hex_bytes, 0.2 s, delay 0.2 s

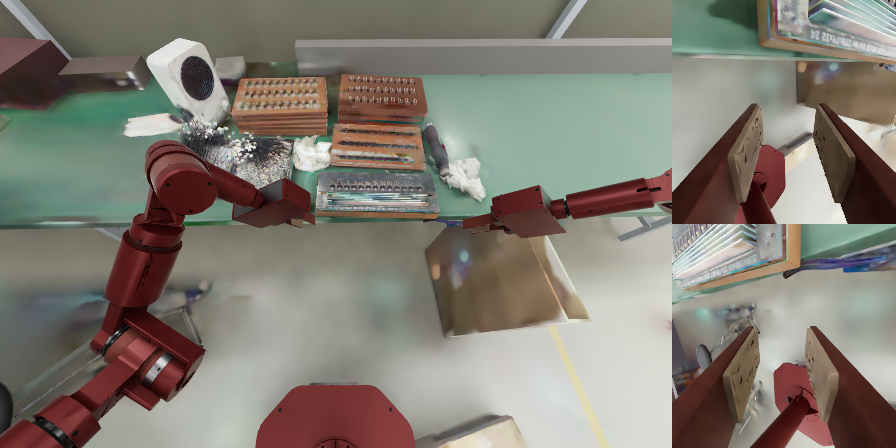R 319 463 252, -59 78 19, 79 61 -3, 27. L -72 469 269, 53 83 16, 85 -53 -2, 30. Base. Head 0 61. Camera 547, 0 87 49, 100 0 0

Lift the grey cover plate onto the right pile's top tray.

7F5804816800800800A6E8008008008008008009AA800800800800800
